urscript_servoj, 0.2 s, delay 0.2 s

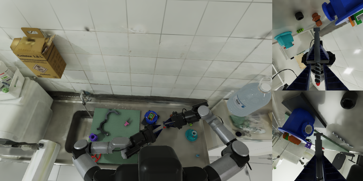R joints -49 -75 46 -88 -140 68 -29, 357 -151 116, -2 81 -59, -83 -34 -43, 14. L joints -47 50 -66 -136 -3 38 -121, 323 -110 148, 50 -81 -31, 83 34 44, 27. Camera 58 50 1170, 48 0 -88, -2 -100 -1
servoj([-0.8559, -1.3111, 0.8021, -1.5438, -2.4363, 1.1871, -0.5127]) # right
rq_move(222) # right
servoj([-0.8143, 0.8673, -1.1461, -2.3798, -0.0581, 0.6619, -2.1130]) # left
rq_move(188) # left

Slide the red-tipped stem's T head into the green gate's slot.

rq_move(255) # right
servoj([-0.8219, 0.8439, -1.1479, -2.3381, -0.0578, 0.6341, -2.1106]) # left
rq_move(185) # left
